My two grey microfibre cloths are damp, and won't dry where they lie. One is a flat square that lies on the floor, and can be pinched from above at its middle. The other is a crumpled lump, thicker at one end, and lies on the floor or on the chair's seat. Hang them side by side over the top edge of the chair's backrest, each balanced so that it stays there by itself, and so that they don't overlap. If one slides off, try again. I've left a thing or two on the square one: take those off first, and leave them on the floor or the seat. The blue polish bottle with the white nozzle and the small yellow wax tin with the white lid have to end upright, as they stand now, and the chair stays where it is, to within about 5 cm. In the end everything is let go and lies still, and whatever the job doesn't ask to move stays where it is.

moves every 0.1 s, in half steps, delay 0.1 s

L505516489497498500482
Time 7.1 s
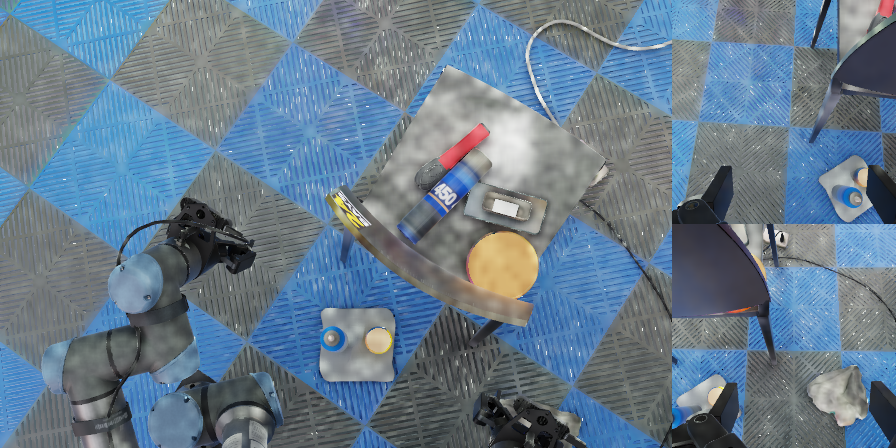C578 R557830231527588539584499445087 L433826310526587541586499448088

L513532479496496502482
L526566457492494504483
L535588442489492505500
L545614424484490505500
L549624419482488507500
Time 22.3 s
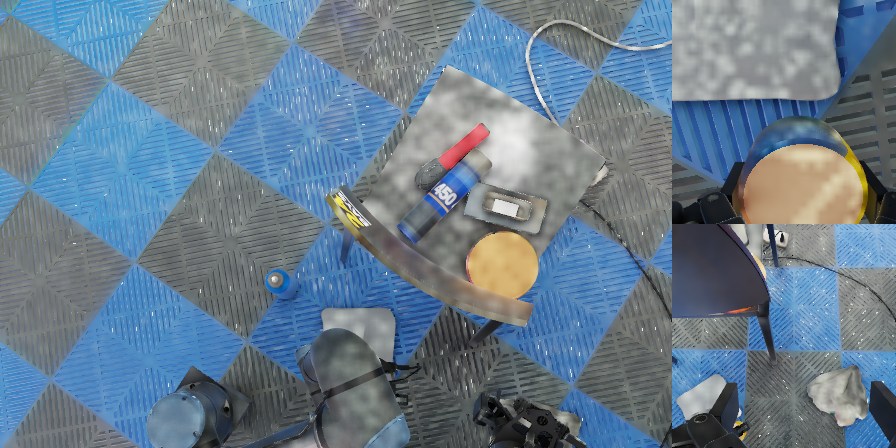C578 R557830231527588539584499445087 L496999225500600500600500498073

L501562478
L501562491
L502548501
L500536500
L502516501
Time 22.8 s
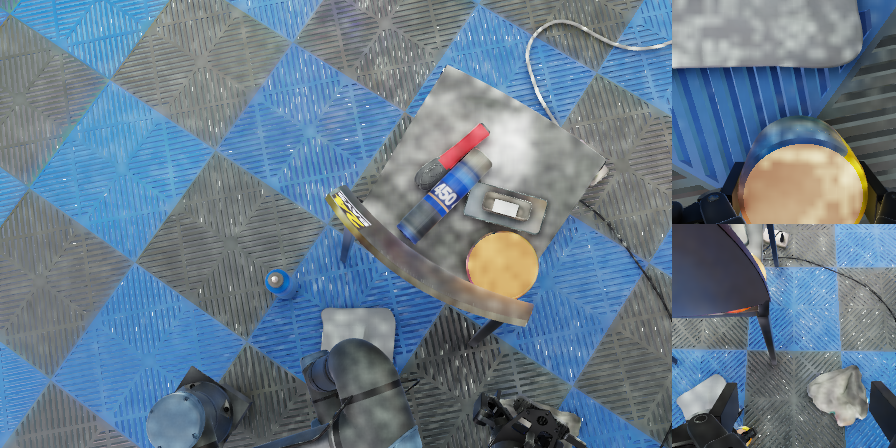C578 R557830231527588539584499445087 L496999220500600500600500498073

L502508501
L502500501500500500515
L502500501500500500515
L502500501500500500515
L502500501501500498510
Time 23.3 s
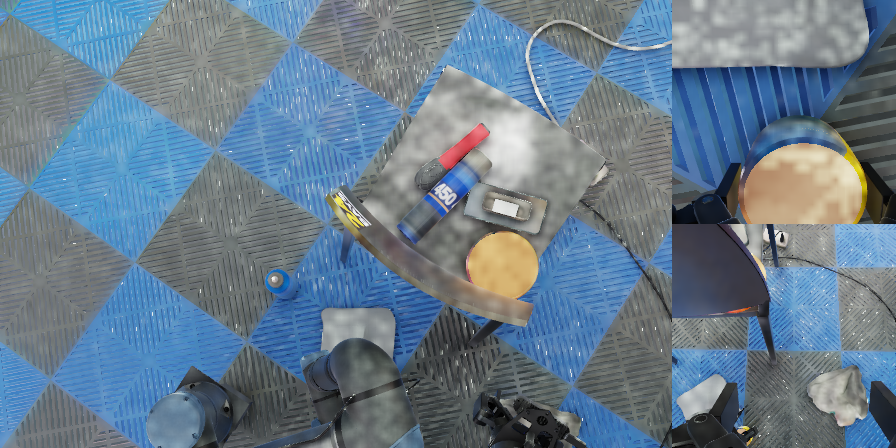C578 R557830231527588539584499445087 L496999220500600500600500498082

hold
hold
hold
hold
hold
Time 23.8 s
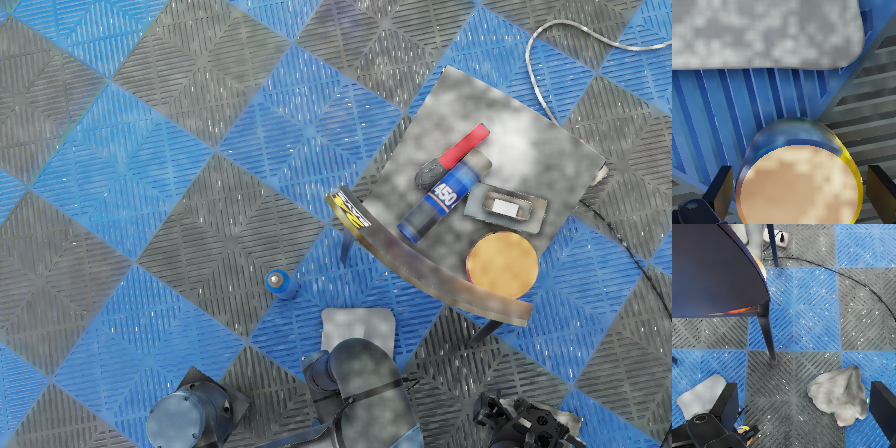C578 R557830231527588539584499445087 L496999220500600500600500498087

hold
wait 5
L500478500
L500454500
L500412507
L498386516
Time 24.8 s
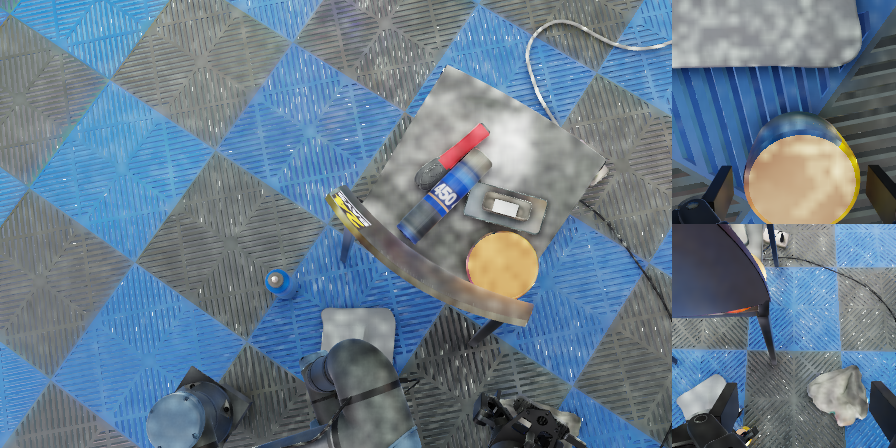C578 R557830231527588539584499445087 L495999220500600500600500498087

L483392564
L468414605
L455446640
L455456643
L457466637
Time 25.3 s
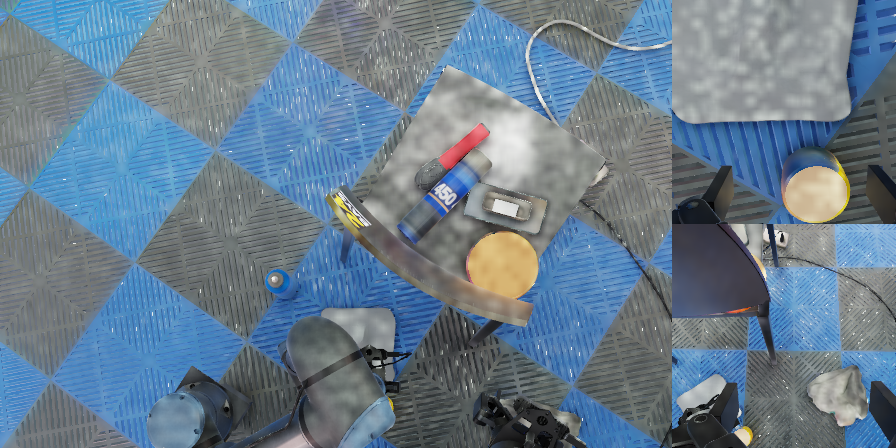C578 R557830231527588539584499445087 L489989239500600500600500498087

L460468627500502500500
L470476595
L477482572
L490490535
L495494516
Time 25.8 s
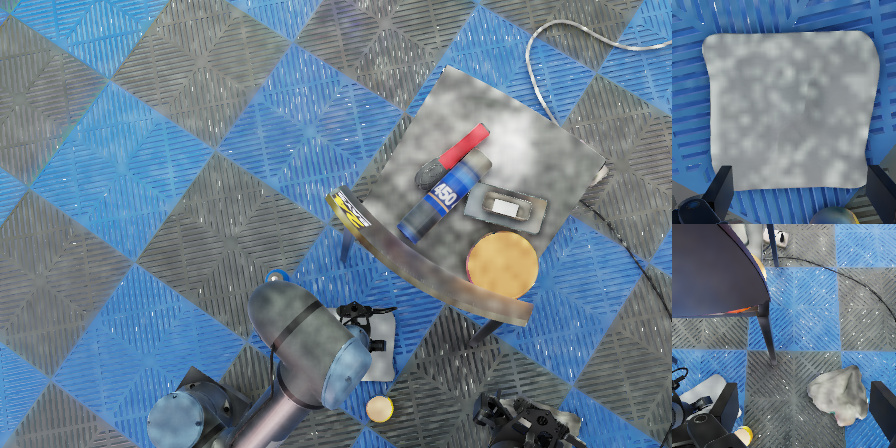C578 R557830231527588539584499445087 L482984262500600500600500497087

hold
hold
hold
L502518501500500500460
L502538501500500500460
L502574501500502500460
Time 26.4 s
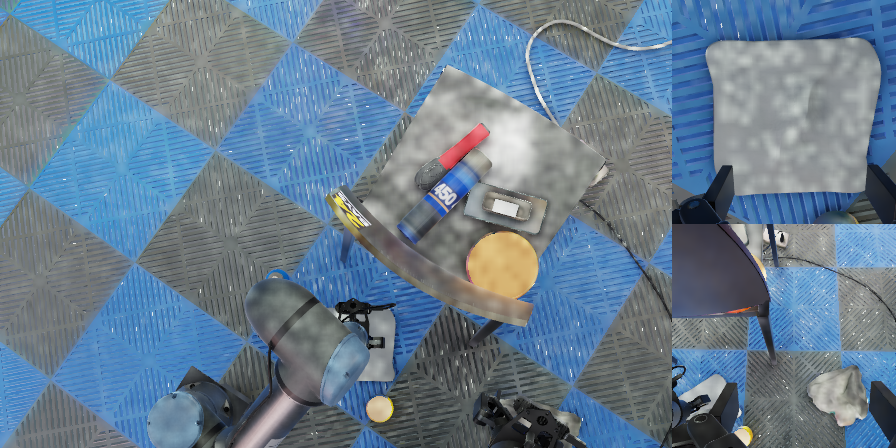C578 R557830231527588539584499445087 L481985263500600500600500497078

L502592501500502500476
L502598501500502500491
L502586501
L502570501
L500562500
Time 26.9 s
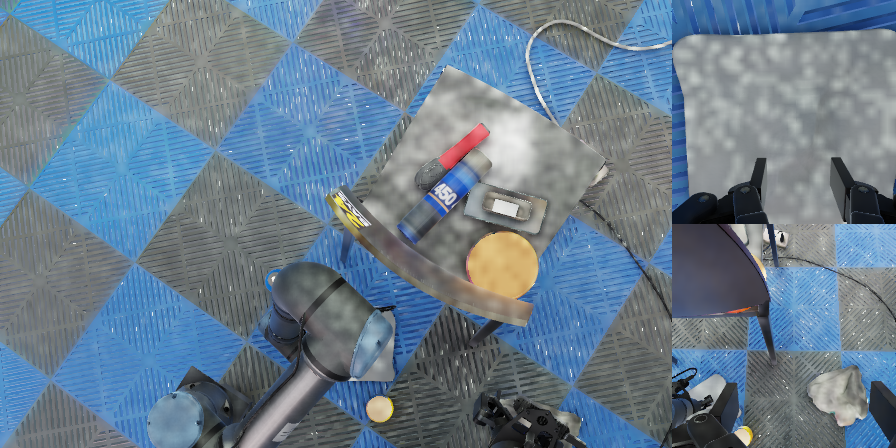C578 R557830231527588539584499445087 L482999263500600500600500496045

L500544500
L500534500
L500516503
L500508500
L500500500500500500460
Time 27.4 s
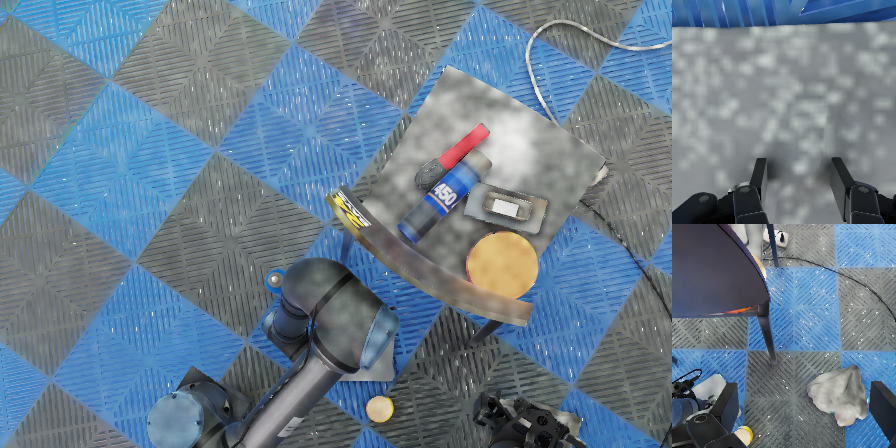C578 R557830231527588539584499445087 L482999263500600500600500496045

L500500500500500500460
L500502500500500500460
L500500500500500500472
L500500500500500500486
L500500500500500500487
